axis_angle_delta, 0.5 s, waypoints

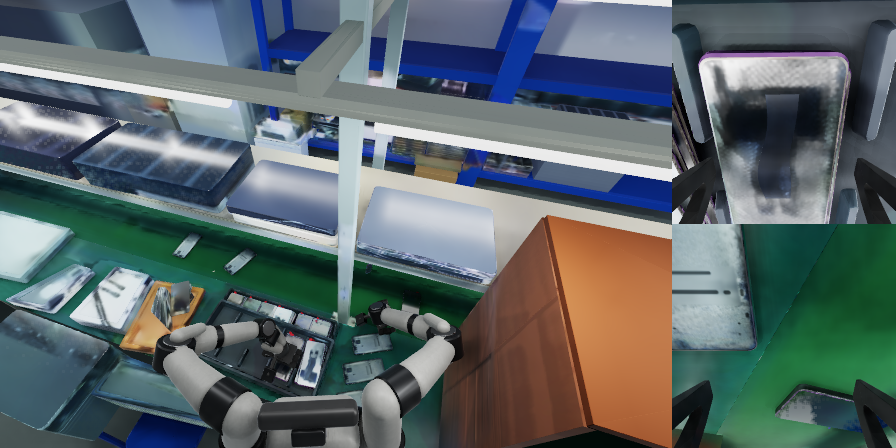R 414 -273 60, 3 -29 -96, 99 10 0, 89. L 282 141 71, 0 1 -100, 38 92 1, 88. Camera -104 -43 1264, 67 -3 -74, -4 -100 0

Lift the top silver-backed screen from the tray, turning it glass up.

right position: 0.0 0.0 0.0; rotation: 0.53 0.29 -0.80 0.2; gripper: 9.0
left position: 0.0 -0.3 -0.5; rotation: -0.98 -0.14 0.14 0.5; gripper: 9.0
